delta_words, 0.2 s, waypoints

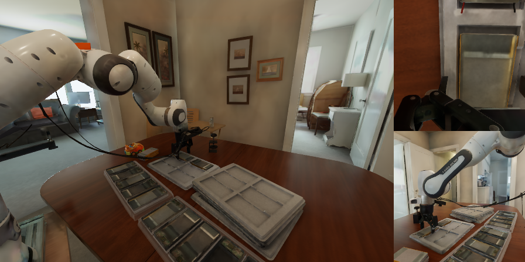R -88 423 885, 5 100 4, -67 7 -74, 88. Camera 438, 0 29 96, 100 2 0

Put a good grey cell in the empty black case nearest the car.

R up 1 near 3 close 40
